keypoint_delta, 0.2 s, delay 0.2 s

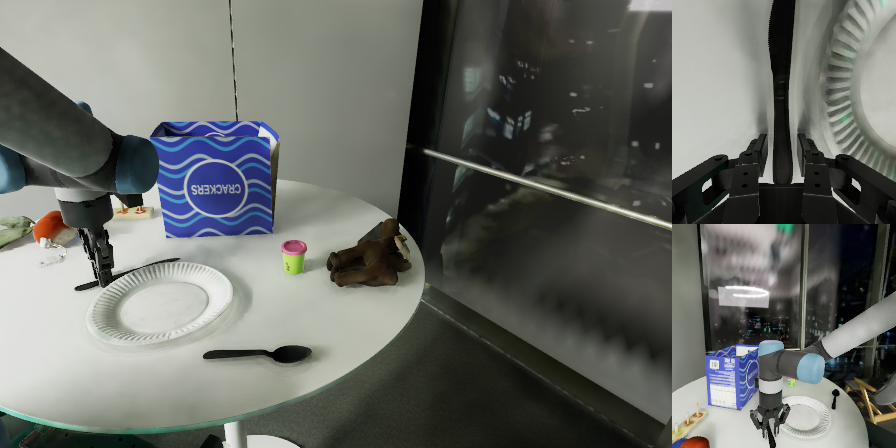R -410 418 621, 0 100 -1, 68 0 -74, 27. Camera 438, 2 43 90, 100 -5 0

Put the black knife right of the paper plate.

R500501500503499497497499503
